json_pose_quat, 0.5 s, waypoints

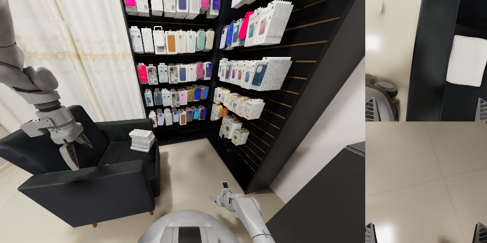R 420 -229 -168, 48 0 -88, -1 -100 -1, 119. L 375 485 315, 0 0 -100, 95 31 0, 119. Base. Head 0 30. Camera 38 24 692, 87 0 -50, 0 -100 -1
{"right": {"position": [0.420, -0.229, -0.168], "rotation": [0.003, -0.969, 0.007, -0.245], "gripper": 0.119}, "left": {"position": [0.375, 0.485, 0.315], "rotation": [0.001, -0.589, -0.808, -0.001], "gripper": 0.119}, "base": [0.000, 0.000, 0.000], "head": [-0.002, 0.524]}

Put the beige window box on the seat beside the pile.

{"left": {"rotation": [0.003, -0.583, -0.813, -0.001]}, "base": [0.024, -0.008, -0.014]}
